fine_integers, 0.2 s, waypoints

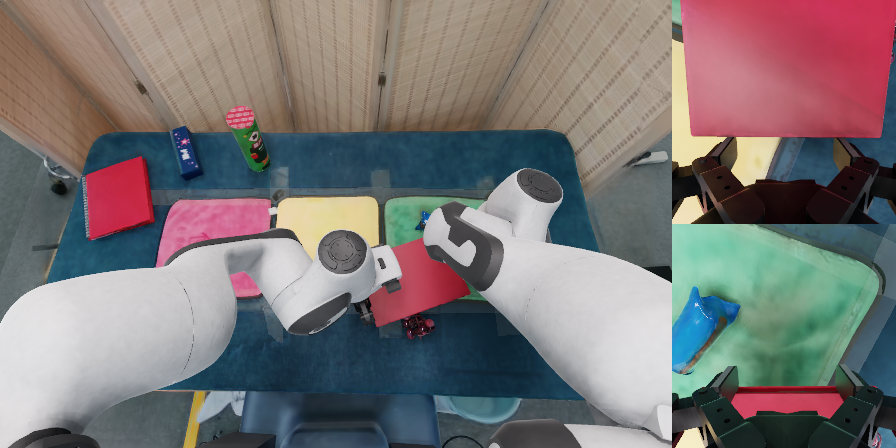R 506 -296 78, -3 10 -99, -93 -37 -1, 85. L 415 -67 74, 4 -9 -100, -93 -38 0, 85. Camera 231 -57 881, 40 6 -91, 5 -100 -4
50571,-29597,7818,-25512,17215,1251,8495,41541,-6676,7356,25643,-17196,1258,8493

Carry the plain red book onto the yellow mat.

51580,-24845,7550,-25060,17766,1492,8493,44242,-3784,7874,25014,-17744,1608,8496
